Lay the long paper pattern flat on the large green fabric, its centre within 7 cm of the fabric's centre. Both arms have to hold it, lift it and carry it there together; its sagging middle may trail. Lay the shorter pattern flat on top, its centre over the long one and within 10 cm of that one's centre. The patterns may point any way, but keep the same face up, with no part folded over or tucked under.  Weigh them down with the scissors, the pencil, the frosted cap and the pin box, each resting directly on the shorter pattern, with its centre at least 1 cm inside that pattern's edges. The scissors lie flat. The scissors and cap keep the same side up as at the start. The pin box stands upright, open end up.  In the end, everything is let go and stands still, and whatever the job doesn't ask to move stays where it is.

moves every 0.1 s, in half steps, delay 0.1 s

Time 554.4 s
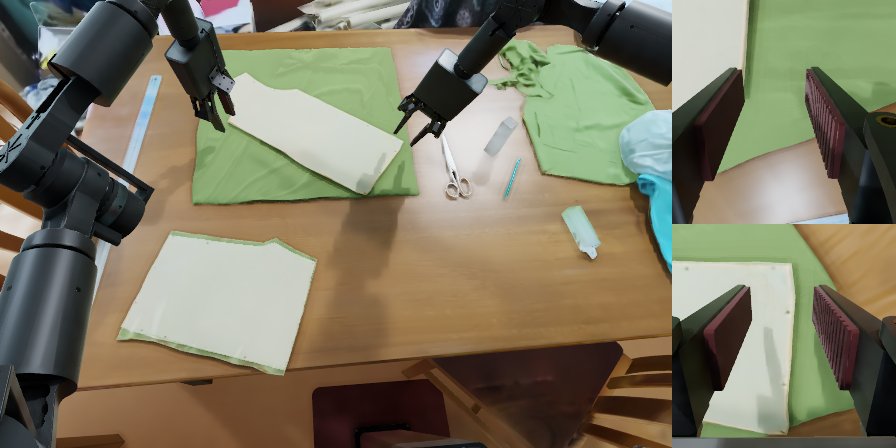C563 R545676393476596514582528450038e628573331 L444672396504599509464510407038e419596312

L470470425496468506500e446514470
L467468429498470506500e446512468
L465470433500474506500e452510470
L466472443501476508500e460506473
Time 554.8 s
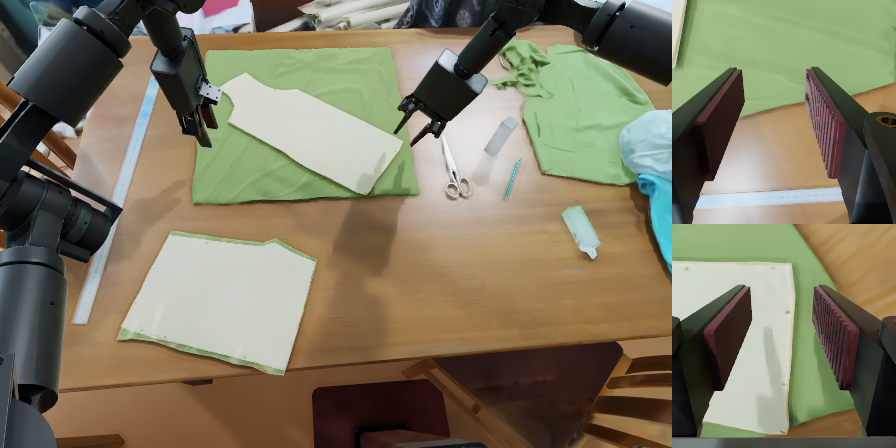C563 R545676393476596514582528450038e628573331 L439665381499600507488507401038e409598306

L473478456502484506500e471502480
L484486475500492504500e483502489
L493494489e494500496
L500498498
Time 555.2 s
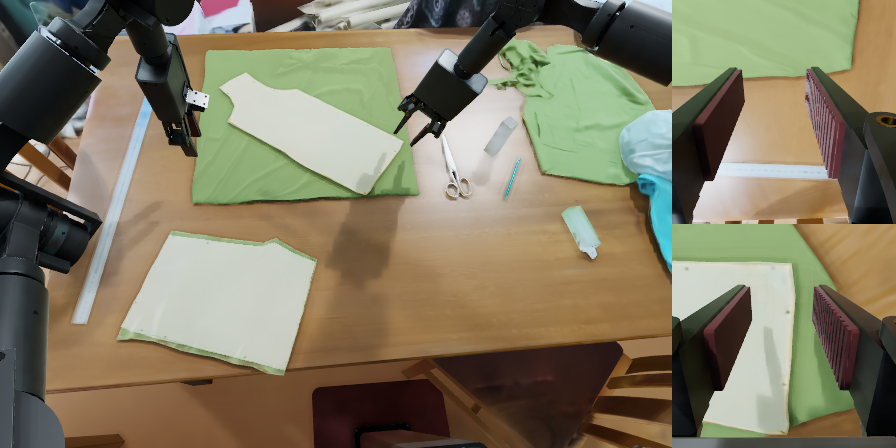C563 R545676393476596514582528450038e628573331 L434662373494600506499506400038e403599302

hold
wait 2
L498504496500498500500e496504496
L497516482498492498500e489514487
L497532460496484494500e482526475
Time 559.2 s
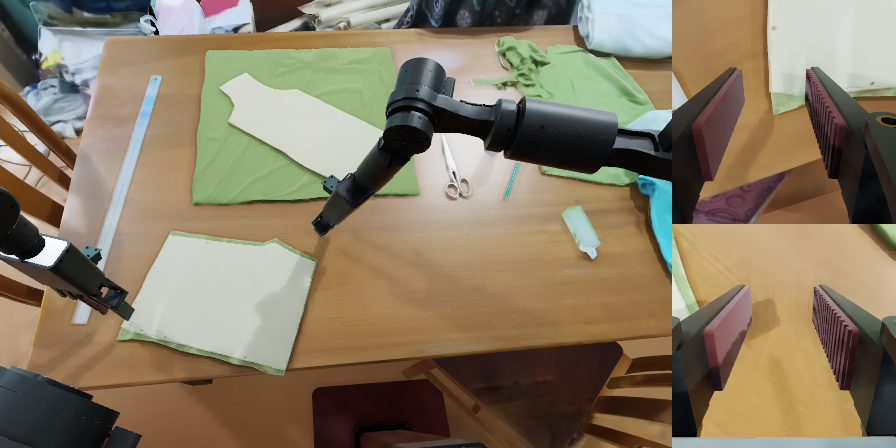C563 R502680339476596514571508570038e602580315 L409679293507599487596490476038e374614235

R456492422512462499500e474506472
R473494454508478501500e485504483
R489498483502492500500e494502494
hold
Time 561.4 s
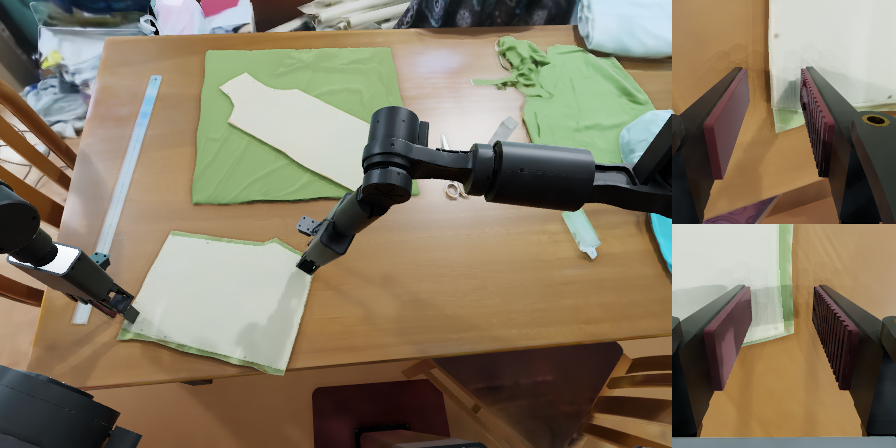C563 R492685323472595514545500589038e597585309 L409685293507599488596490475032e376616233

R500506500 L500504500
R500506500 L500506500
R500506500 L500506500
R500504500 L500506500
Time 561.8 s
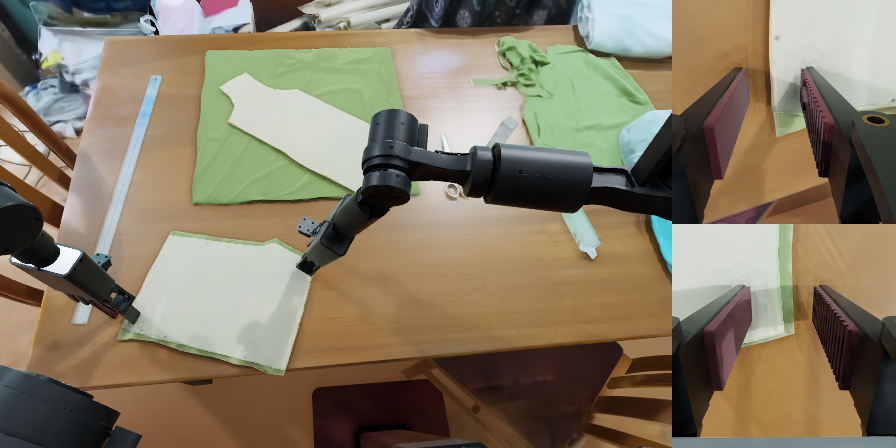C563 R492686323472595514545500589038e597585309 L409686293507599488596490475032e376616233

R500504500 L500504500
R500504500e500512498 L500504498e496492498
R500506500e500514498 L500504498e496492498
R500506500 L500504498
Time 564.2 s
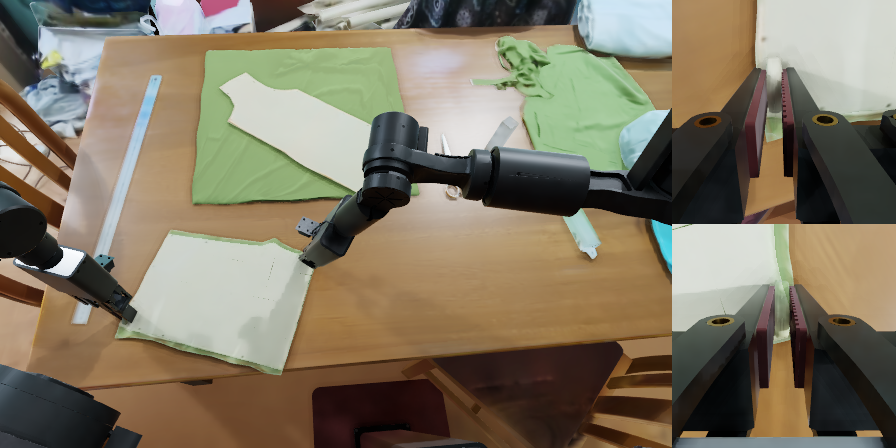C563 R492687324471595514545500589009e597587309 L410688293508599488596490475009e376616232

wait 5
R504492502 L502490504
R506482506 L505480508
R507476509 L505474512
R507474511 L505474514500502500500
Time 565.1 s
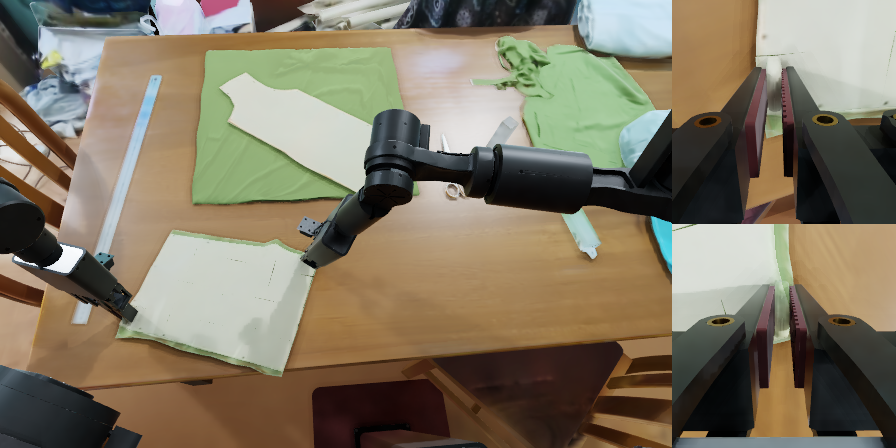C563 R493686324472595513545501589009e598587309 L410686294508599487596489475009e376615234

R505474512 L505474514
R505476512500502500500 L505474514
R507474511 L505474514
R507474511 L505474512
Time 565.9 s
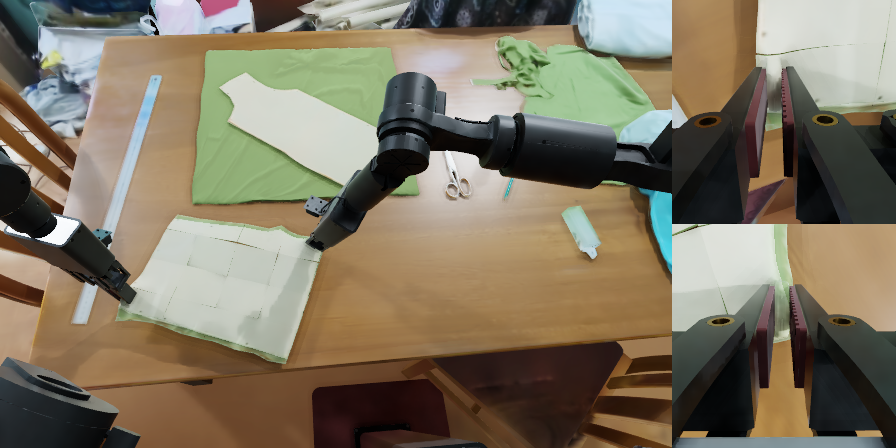C563 R496676329472595513546501589009e601582314 L413675300508599487596489474009e374613244

R511482519 L510482523
R511486519502502500500 L510486525500502500500
R512488521 L510488525500504500500
R512490521 L510488525
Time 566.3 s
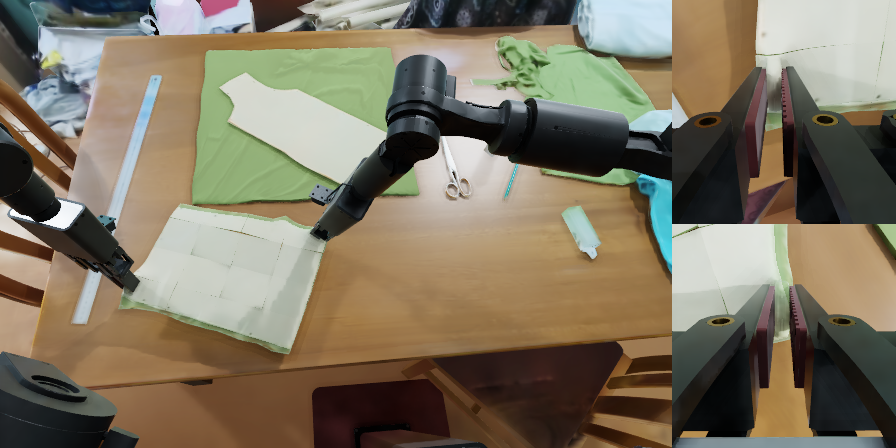C563 R498672332472595514547501588009e603580316 L415672305507599488596489472009e375612250

R512492521500502500500 L510490525502502502500
R514494521 L512492527
R514494521 L512492527
R514494521500502500500 L510494525502502500500
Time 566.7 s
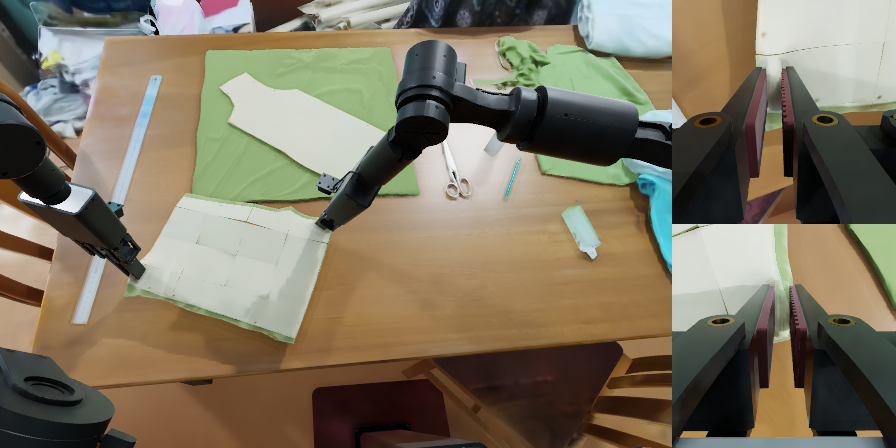C563 R500671337472595515548501588009e606579318 L417670310506599488595490471009e376611257

R512496521 L510496525
R512498523502502500500 L512496527
R514498523 L512496529502502500500
R514498521 L512498527
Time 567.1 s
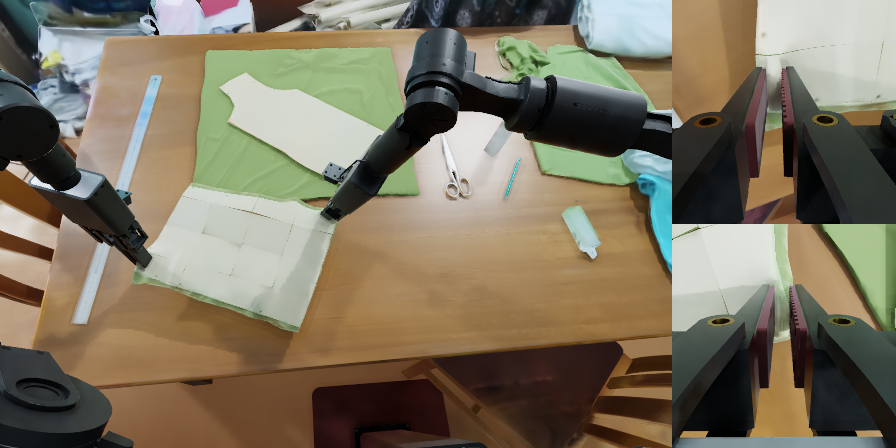C563 R503669341472595516549500587009e608579320 L419670315506599489595491470009e378611262

R514498521500502500500 L512498527502502502500
R514500523 L512498527
R514500523500502500500 L512498527500504500500
R512500521 L512500525
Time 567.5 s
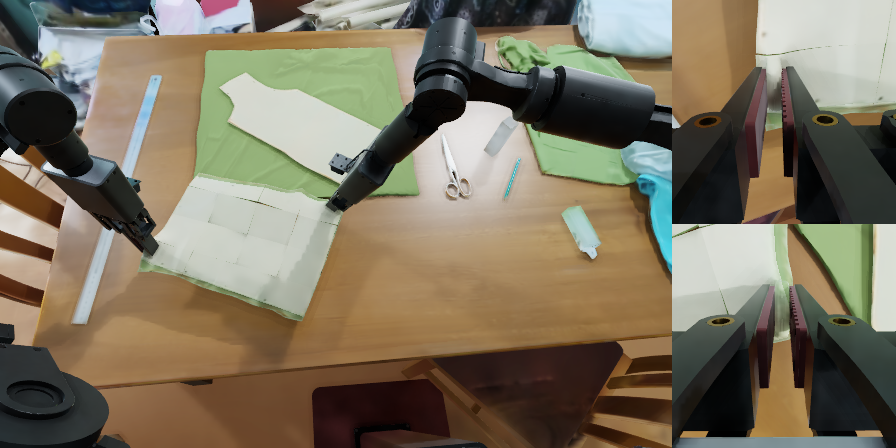C563 R505669345472594517550500586009e611578322 L421669321505599490595492469009e380611267

R512500521502502500500 L512500525502502500500
R514502521 L512500527
R514502523500502500500 L512500527502502502500
R514500521 L514498527
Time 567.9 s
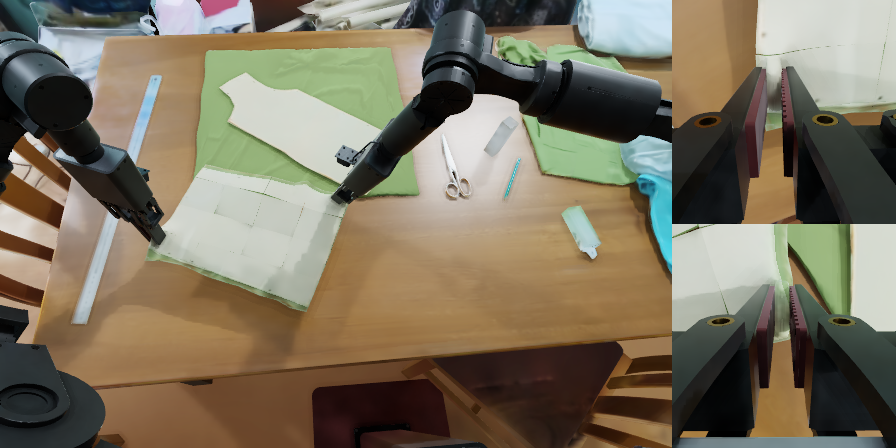C563 R508668350471594518551500586009e613578324 L423669326504599491594493467009e383611272

R514500521 L514498527
R514500523502502500500 L512500527502502500500
R514500521 L512500527
R514502521500502500500 L512500525502502500500
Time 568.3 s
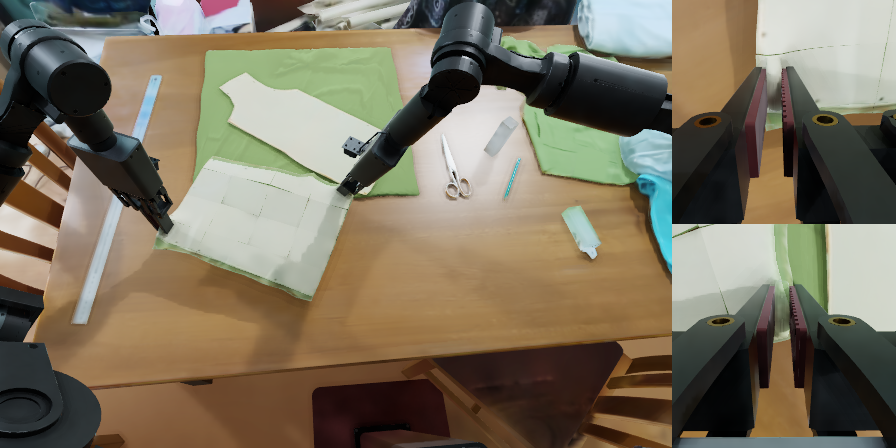C563 R510668354471594518553499585009e615578325 L426669332503600492594494466009e386611277

R514502523 L512500525
R512500523502502500500 L512498527502502502500
R512500521 L514498527
R514500521 L514500525502502500500
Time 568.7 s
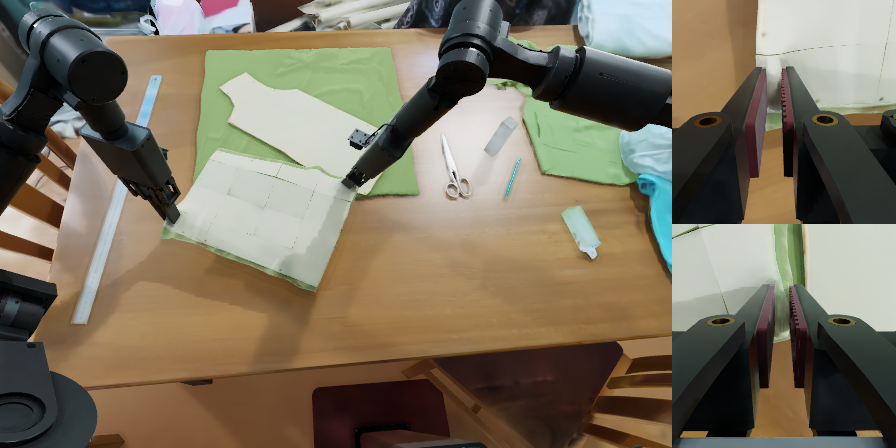C563 R513668359471594519554499584009e618578326 L428669337502600493593495465009e389611282

R514500521500502500500 L512500525
R514502523 L512500527502502500500
R514502523502502500500 L514500527502502502500
R514500521 L514500527502502502500
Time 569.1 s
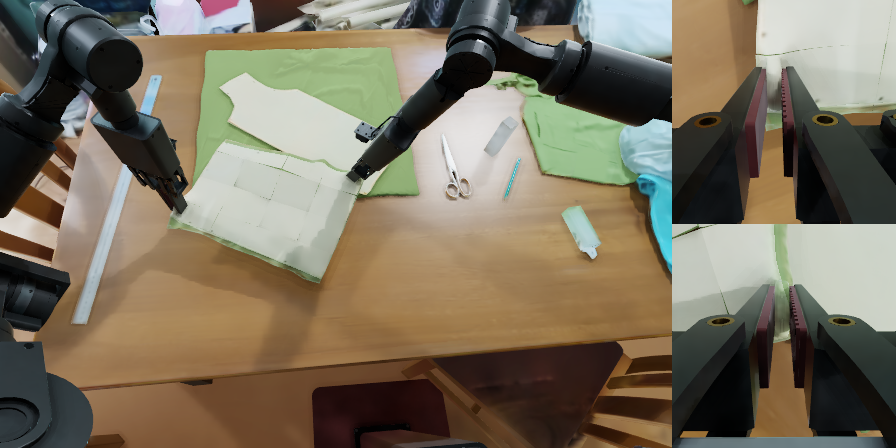C563 R516668363471594520555499584009e620578327 L430669342502600494593496463009e392611286

R514500521500502500500 L514498527
R514500521 L512498527502502500500
R514500523500502500500 L512500527
R514502523502504500500 L512500525502502500500
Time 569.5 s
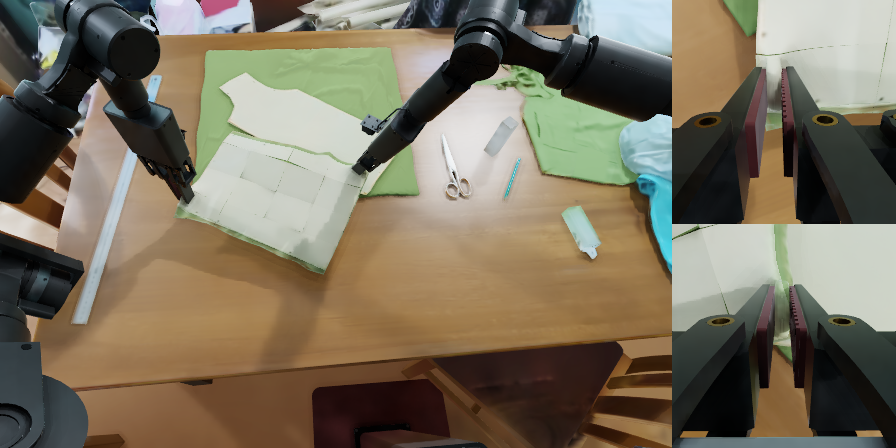C563 R518668367472594521556499583009e622578328 L433669348501600495592497462009e395610290

R514502521 L512498525
R514500521 L514498527502502502500
R514500521 L514500527
R512500521500502500500 L514500525502502500500
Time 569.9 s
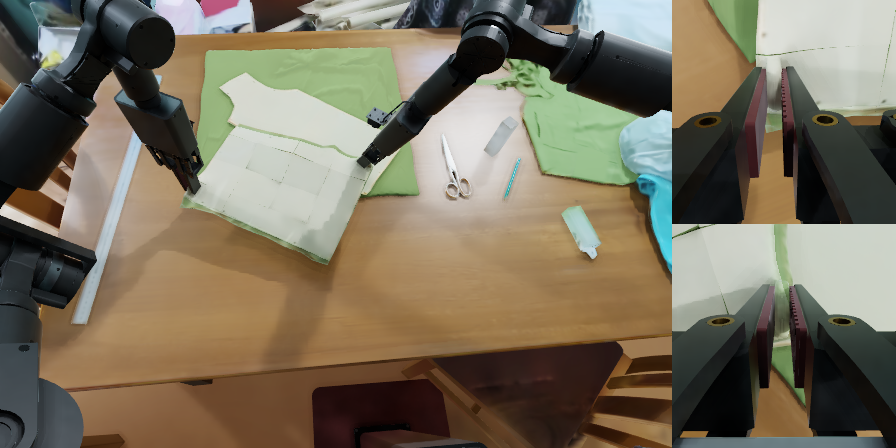C563 R521668371472593522557498582009e624578329 L435669353500600496592499461009e399609294

R512500521500504500500 L512500525
R512500523 L512500527502502500500
R514502523502502502500 L514500527
R514502521 L514498525502502500500
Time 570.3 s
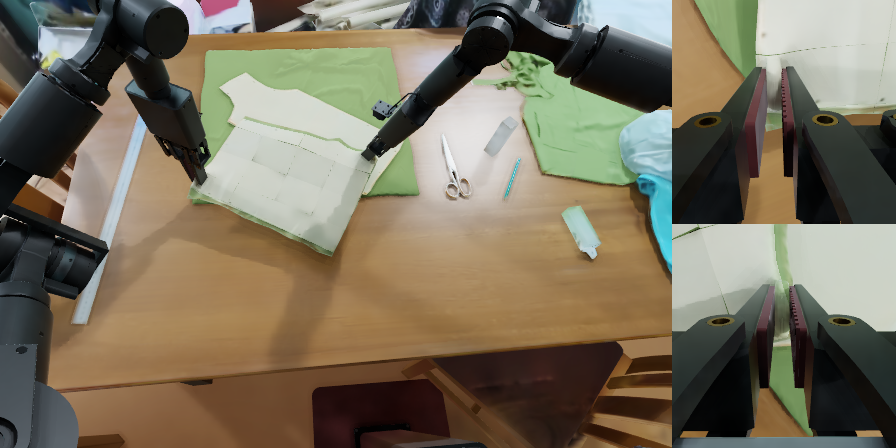C563 R523668376472593523559498581009e625578330 L438669359500600497591499460009e402608297

R516502521 L512498527
R514500521 L512500527502502502500
R514500521500502500500 L514500527
R512500521502504500500 L514500525502502500500
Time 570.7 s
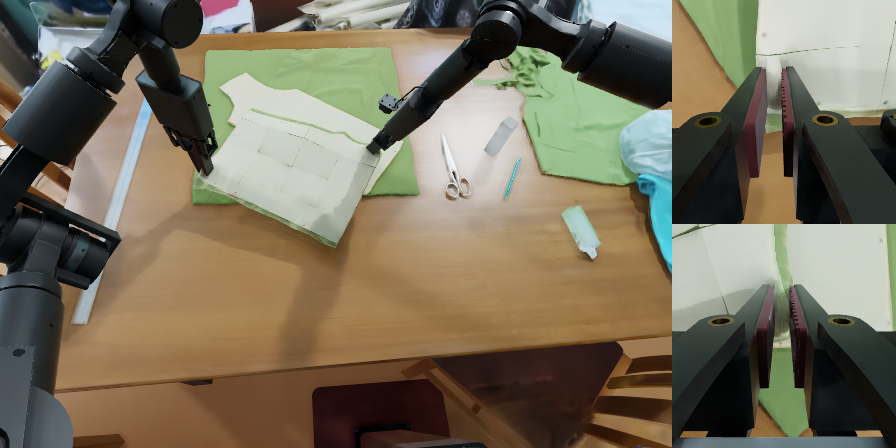C563 R526668379471593523559498581009e627578331 L440669364499600498591500459009e406607300

R512500521 L512498525
R512500521 L512500525502502500500
R514500521 L514500527
R514502521500504500500 L514500527502502500500
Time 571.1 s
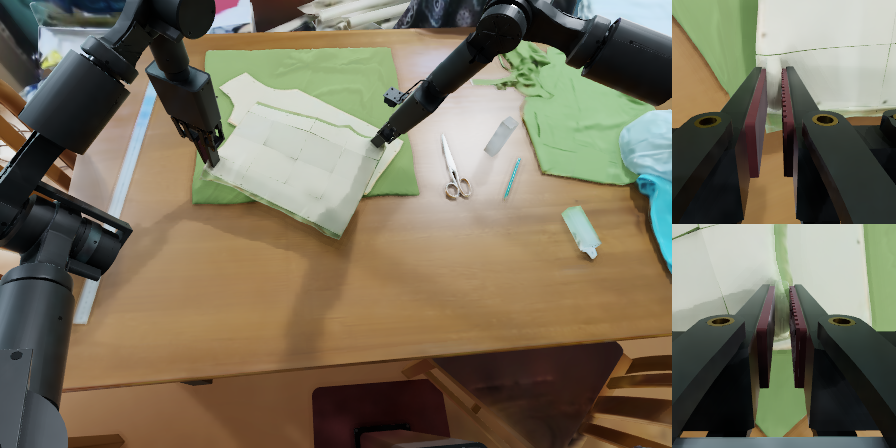C563 R529668384471593525560497580009e628578331 L442669370498600500590501457009e410606303

R512502521 L514500527
R512502521 L512500525500502500500
R514502523 L512500525
R512502521500502500500 L514500525502502502500
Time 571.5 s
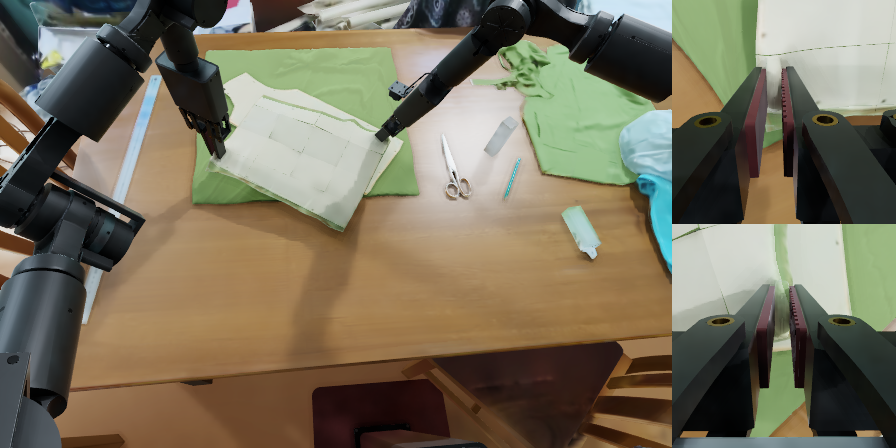C563 R531668389472593525561497579009e629578331 L445670375498600500590502456009e414604307

R512502521 L514502525
R512504521500502500500 L514504527
R514504521 L512504527500502500500
R515504519502502500500 L514502525
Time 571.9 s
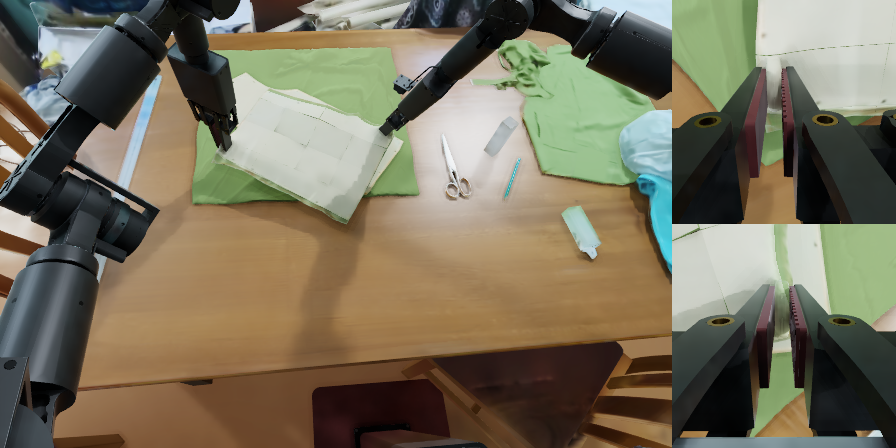C563 R534669393472593526563497578009e629579332 L447670381497600501589503455009e419602310

R513508519 L514504525
R512510521500502500500 L512506525502502500500
R512510521 L512508525
R513510519 L512508523
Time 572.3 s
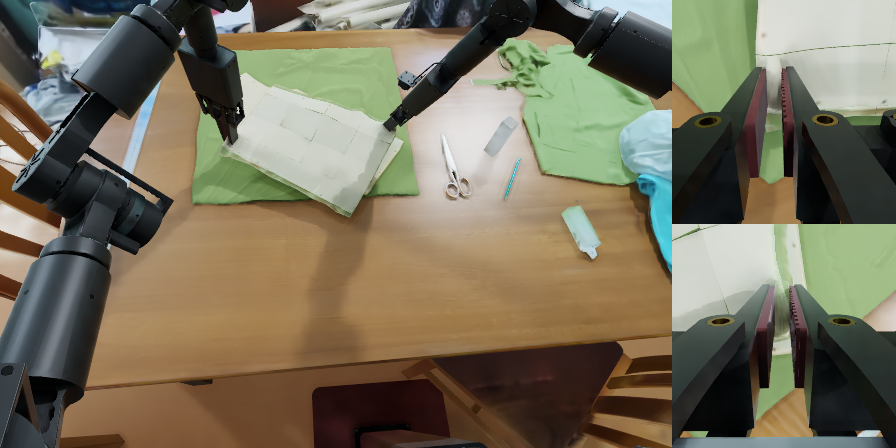C563 R536670397472592527564497577009e630579332 L449672386497600502588503454009e424600312

R513512517 L512512523
R511514517500502500500 L510514521500502500500
R509516515 L509514517
R507516511 L509512515
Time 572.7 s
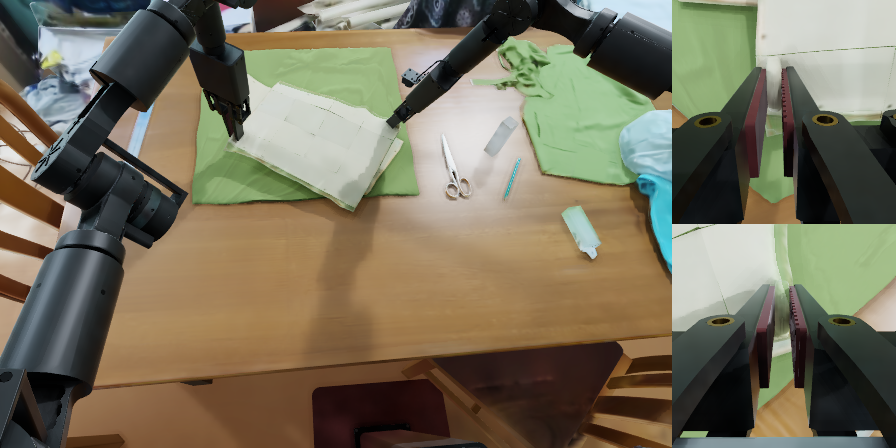C563 R538673401472592527565497576009e630580332 L451674390497600502588503453009e430599314

R507514511500502500500 L507512515
R507512509 L507512513502502500500
R505512508 L507512509
R506514506 L505512508
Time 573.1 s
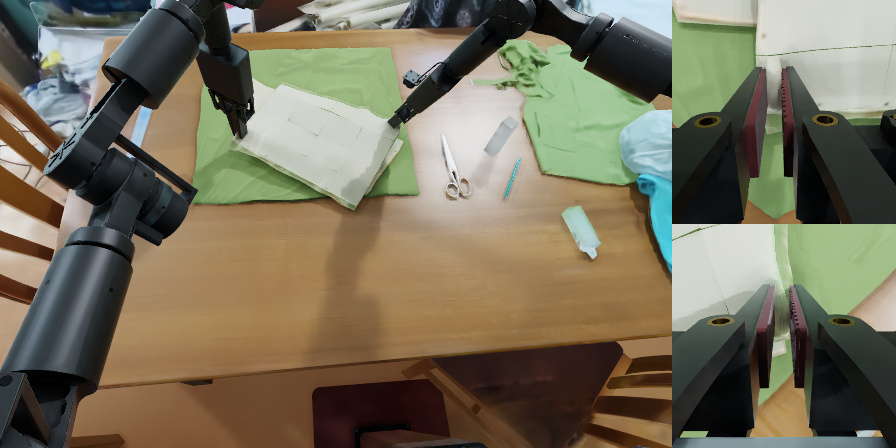C563 R540675403472592527565497576009e629582331 L453676393497600502588504452009e433598315

R504512504 L504510506
R504510504 L504508506
R504510506 L504508506
R504510504 L504508504
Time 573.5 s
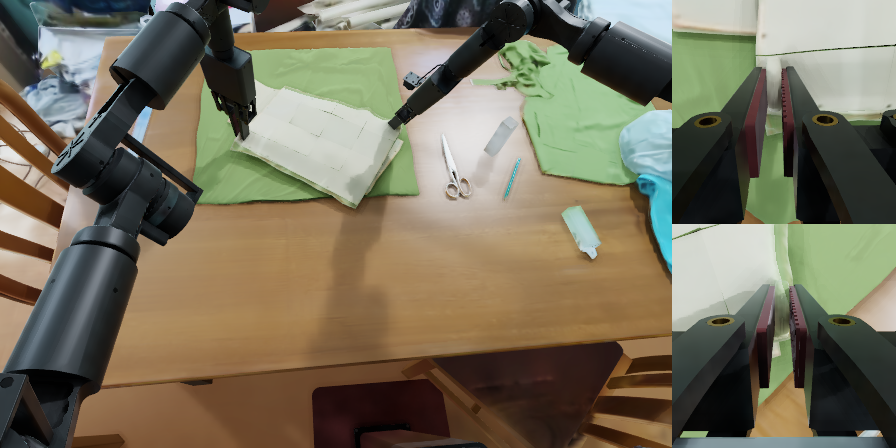C563 R540678404472592527565497576009e628583331 L453679394497600502588504452009e435598316

R504508502 L504506504
R504506504 L502506504
R502506504 L502506504
R502506502 L504504504
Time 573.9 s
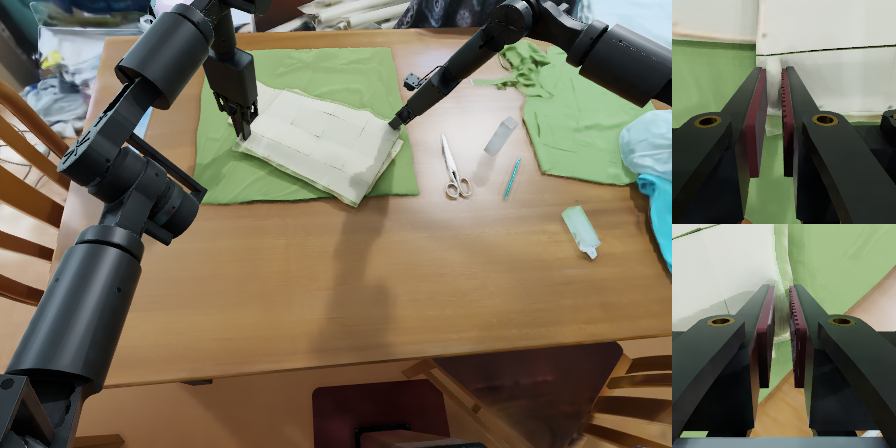C563 R541679405472592527565497576009e628583330 L454680395497600503588504452009e436598316

R502506502500502498500 L502504504
R502506502 L502504504
R502504502 L502502502
R502504502 L502502502
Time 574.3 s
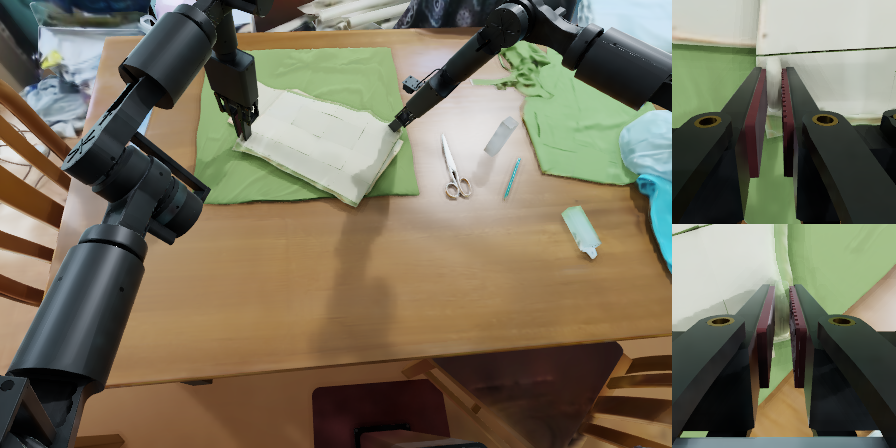C563 R541681405473593527566497575009e626584330 L454681396497600502588504452009e438598316

R502504502 L502504504
R502504502 L502504504
R504504502 L502504502
R504504502 L504504502500502500500
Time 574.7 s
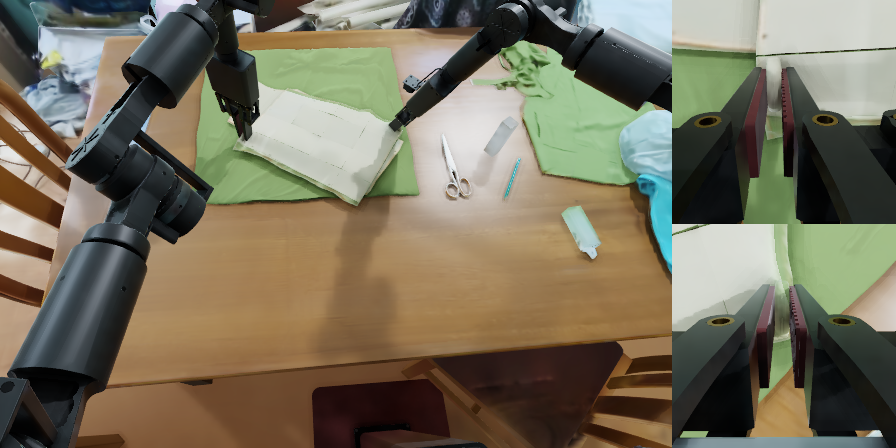C563 R541681406473592527566497575009e626584330 L454682396497600502588504452009e439597317

R502504502 L502504502
R500506502 L502504504
R502506502 L502504504
hold
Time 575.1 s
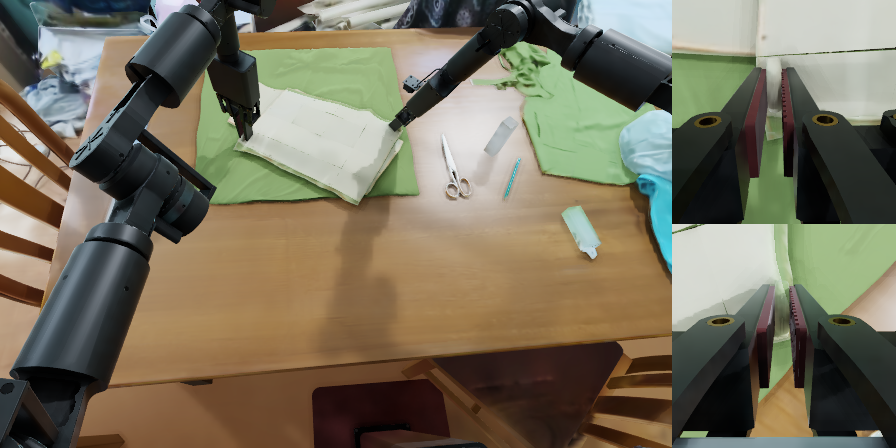C563 R541682406473592527566497575009e626584330 L454683397497600502587504451009e440597317

hold
hold
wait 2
R500500502500500500526 L500500500500500500526
R500500502500500500526 L500500500500500500526
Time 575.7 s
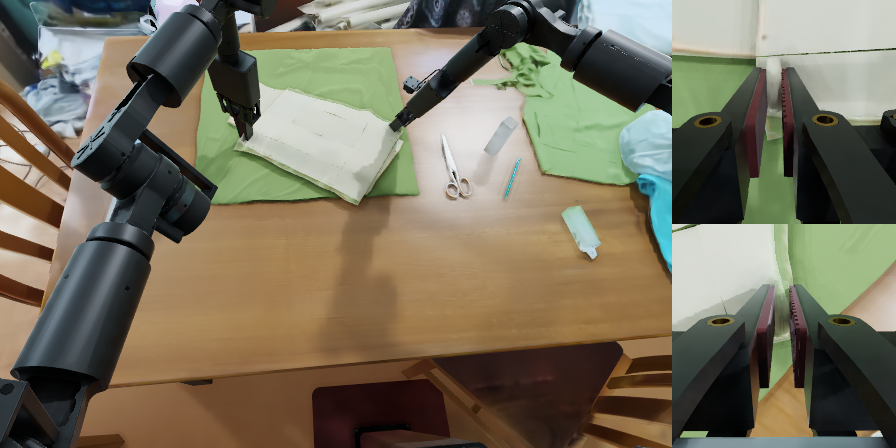C563 R542682406473592527566497575011e626584329 L454683397497600502587504451011e440597317

R500500500500500500520 L502500500500500500520
hold
hold
hold
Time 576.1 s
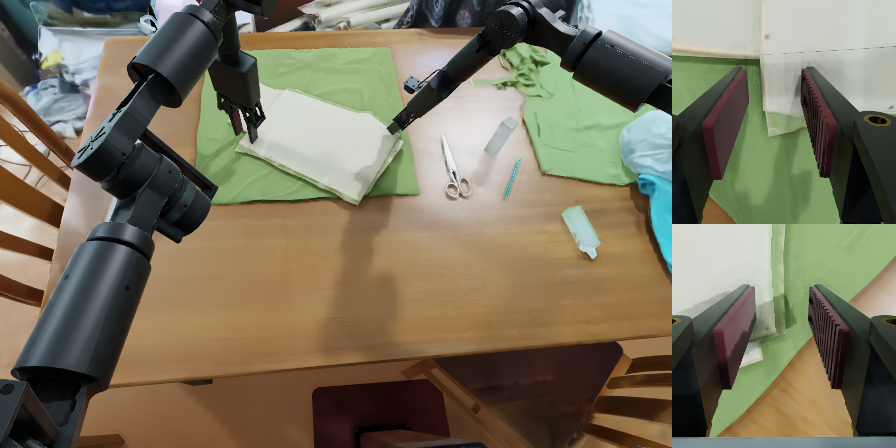C563 R542682407474593527566496575033e626584329 L454683397497600502587504451033e440597317

hold
R502488498500500500523 L500488500500500500507
R504476496500500500523 L500476500500500500507
R504472498500500500517 L502472500500500498505
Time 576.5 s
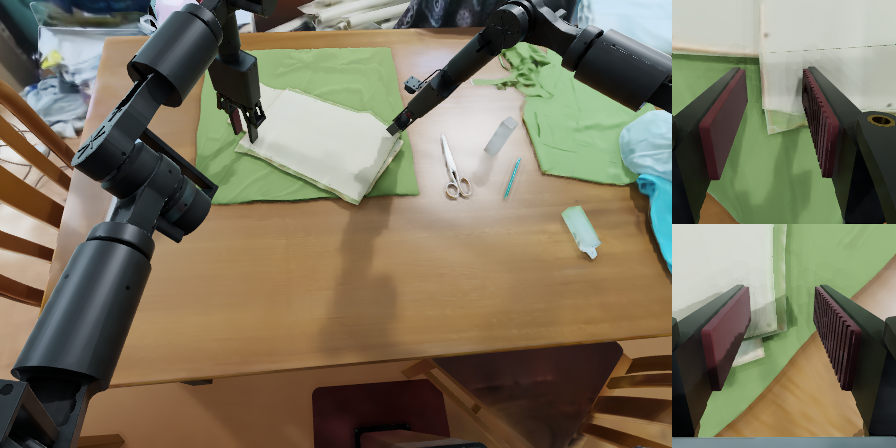C563 R543682406474593527566497575046e627584330 L455682397496600502587504451036e440596317

R504472498 L500470500
R504472496 L500470500
R504472496 L500470500
R502482500 L500482502
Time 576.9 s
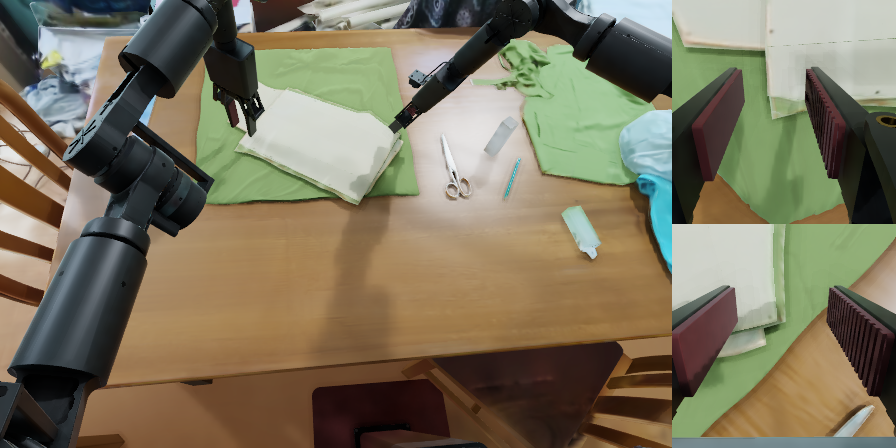C563 R544676405474593527566497575055e630582331 L454676397496600502587504451038e439594318

R500494502 L500494502
hold
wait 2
L498500496e498500500
L491496487498500498500e480506494
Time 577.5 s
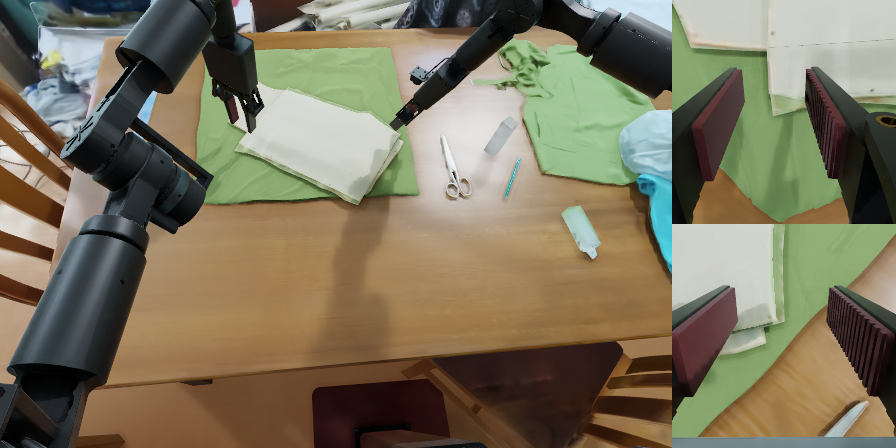C563 R544675405474593527566497575055e631581332 L454674397497600503587504451038e438594318

L480488474496498496500e457512489
L467480461496498494500e433518481
L456474450498498494500e416522471
L442466441500498496500e405522463
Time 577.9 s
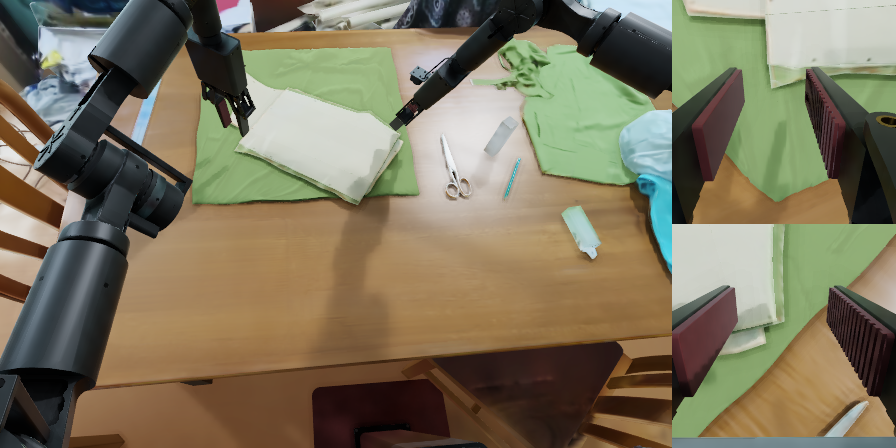C563 R544675405474593527566497575055e631581332 L450671391500600501588500452038e429596315

L433460433e405516459
L429456428e409510455
L431458430500502502500e419504456
L439462437502502506500e433500459
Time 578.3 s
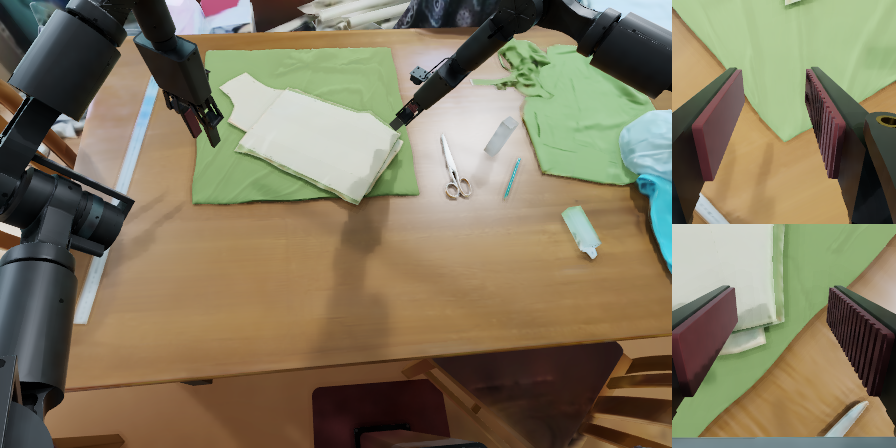C563 R544675405474593527566497575055e631581332 L438662377502600500588499452038e411599307

L452468448502502506500e448498466
L470482468e469498480
L487494489e487500491
L496500498
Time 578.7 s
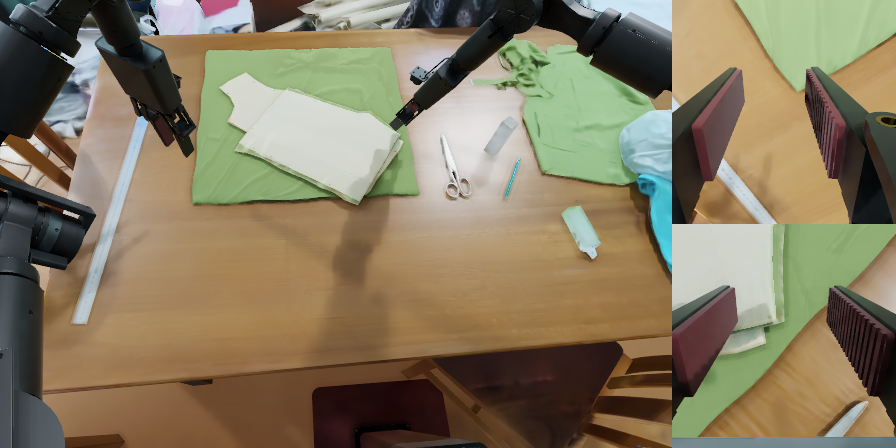C563 R544675405474593527566497575055e631581332 L430657368499600501587501451038e401599301

hold
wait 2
R504498502502500502500e512502503
R513494511502502504500e527504508
R528490524504504506500e543506513
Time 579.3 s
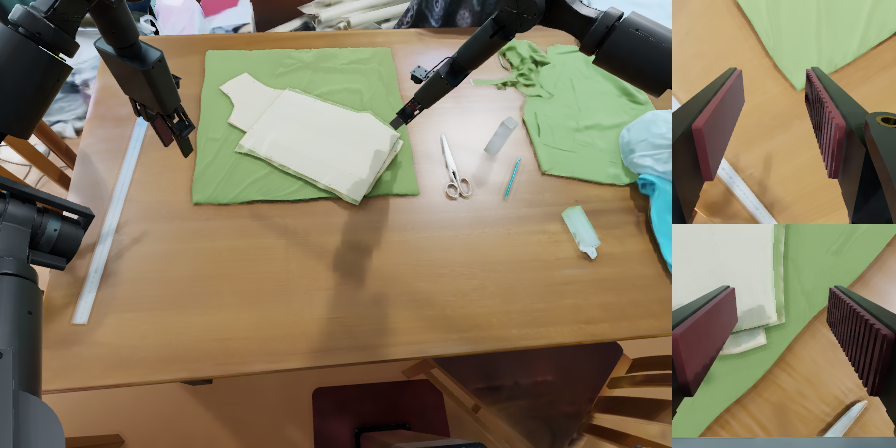C563 R544673405473592527566497575055e633581333 L429657367499600501587501451038e401599301

R540488533505506508500e565506517
R555484536507504511500e585506517
R567478535509506513500e605506514
R582474530509506513500e616502509
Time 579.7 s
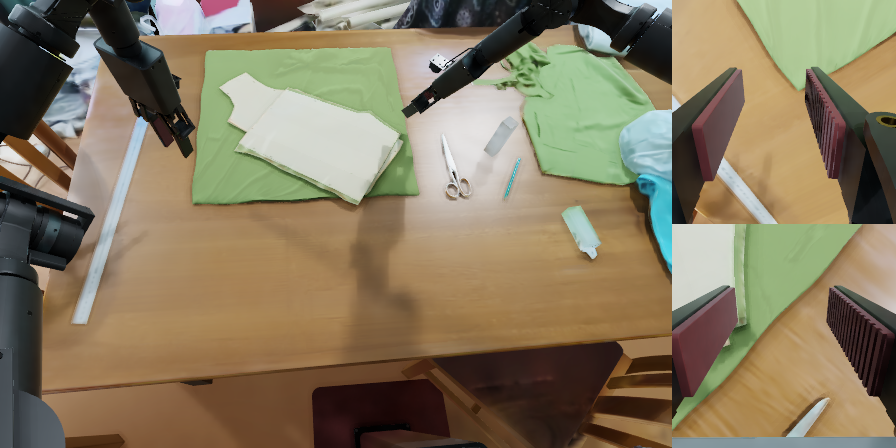C563 R552670412468589533569499572055e647582335 L429657367499600501587501451038e401599301

R591472521509504511500e622498501
R596470509509506511500e627492492
R597472493509504509500e628486482
R596474477510502507500e624480474
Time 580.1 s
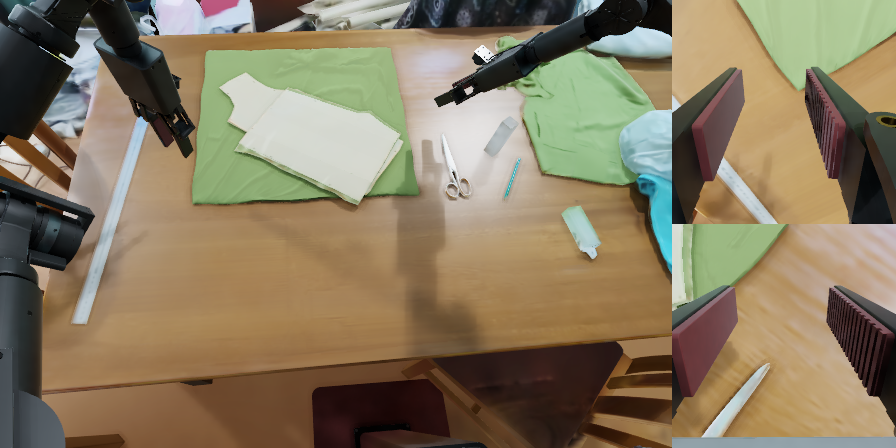C563 R570665414462584539572500570055e672581335 L429657367499600501587501451038e401599301

R591476463508500505500e617474467
R584480452506498502500e605468462
R574484448504498502500e591466459
R564488447e577466460
